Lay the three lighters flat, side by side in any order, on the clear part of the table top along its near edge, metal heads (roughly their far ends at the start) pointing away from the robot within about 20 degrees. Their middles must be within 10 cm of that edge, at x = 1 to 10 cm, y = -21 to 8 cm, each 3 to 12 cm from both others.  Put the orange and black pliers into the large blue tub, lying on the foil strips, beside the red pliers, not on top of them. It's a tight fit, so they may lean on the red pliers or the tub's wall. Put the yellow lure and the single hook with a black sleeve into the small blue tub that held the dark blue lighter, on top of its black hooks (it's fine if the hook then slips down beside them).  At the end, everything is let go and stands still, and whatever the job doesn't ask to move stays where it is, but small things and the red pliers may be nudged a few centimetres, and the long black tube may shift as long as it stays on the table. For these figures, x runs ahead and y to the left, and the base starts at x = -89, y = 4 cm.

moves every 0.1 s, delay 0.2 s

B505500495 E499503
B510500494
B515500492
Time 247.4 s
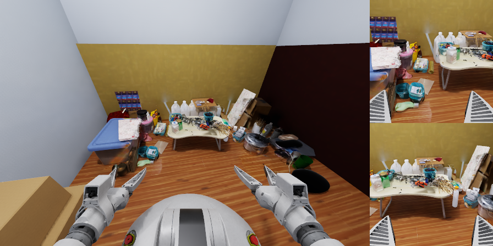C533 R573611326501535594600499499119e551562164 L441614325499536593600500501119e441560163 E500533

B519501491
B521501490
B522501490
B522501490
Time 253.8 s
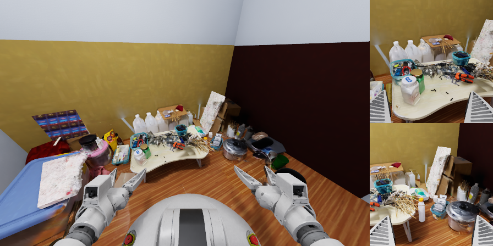C533 R573614328502535594600499498119e549565166 L441618328500536593600500500119e439563166 E500533

B522500491
B523500491
B523500490
B523500490
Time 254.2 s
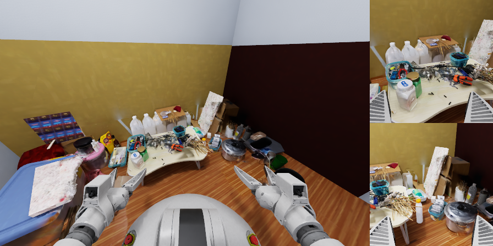C534 R571611327499535594600499502119e553562164 L439615323497536593600500504119e443560160 E500533

B523499490
B522499490
B522499490
B522500490
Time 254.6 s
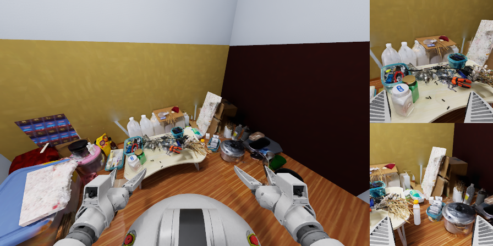C533 R571610330501535594600499499119e549561168 L439614329499536593600500501119e439559166 E500533

B522500490
B523500490
B523500490
B523500490
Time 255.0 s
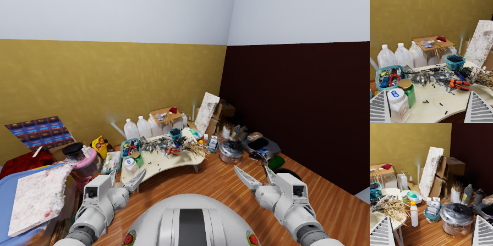C532 R573609331501535594600499499119e551561169 L441613330499536593600500501119e441558168 E500533

B523500490
B522500490
B522500491
B522500490
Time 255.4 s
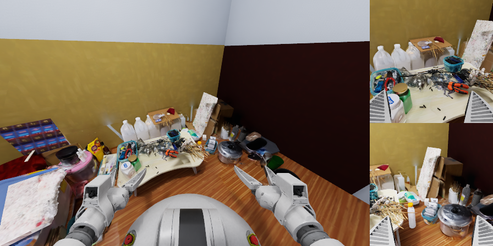C533 R572607329501535594600499500119e551558167 L440611328499536593600500501119e441556166 E500533

B522500490
B523500490
B523500490
B523500490
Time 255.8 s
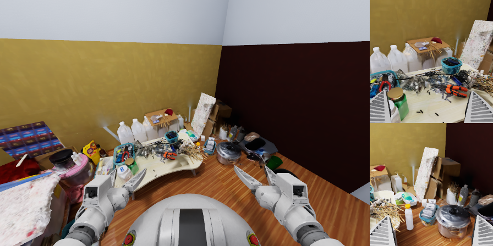C533 R572609329501535594600499499119e550560167 L440613328499536593600500501119e440558166 E500533

B523500490
B522500490
B522500490
B522500490
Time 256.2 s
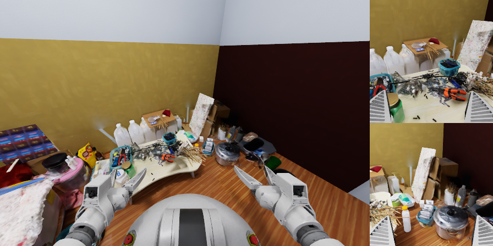C533 R572610327501535594600499499119e549561165 L440614327500536593600500501119e439559164 E500533

B522500490
B523500490
B523500491
B523500491
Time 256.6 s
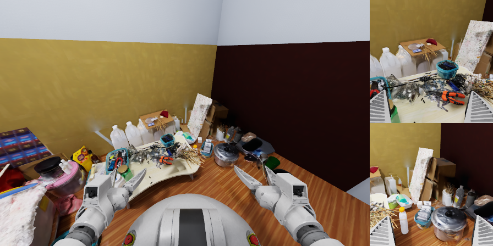C533 R571611328501535594600499499119e549563167 L439615328499536593600500501119e439560165 E500533

B523500490
B522500490
B522500490
B522500490
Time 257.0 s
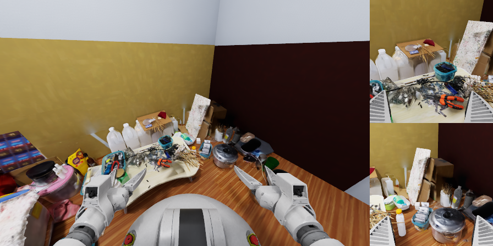C533 R573612327501535594600499499119e551563165 L441616326499536593600500501119e441561163 E500533

B522500490
B523500490
B523500490
B523500490
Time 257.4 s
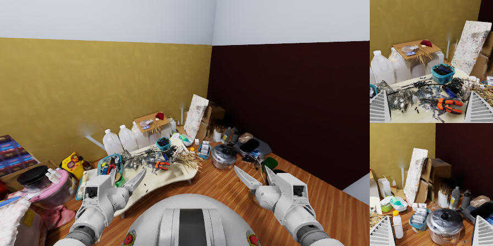C533 R572611328501535594600499499119e550562166 L440615327499536593600500501119e440560165 E500533

B518500493
B512500496
B508500498
hold
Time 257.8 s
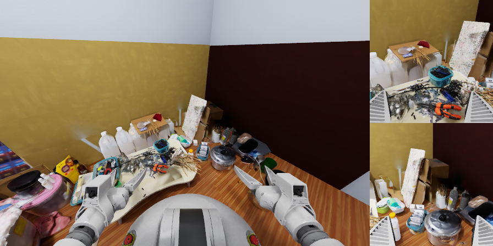C533 R571609328500535594600499500119e550560165 L439613326499536593600500502119e440558163 E500533

hold
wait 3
L501506514495500496493
L501512527489500492493
L503505526492500493500
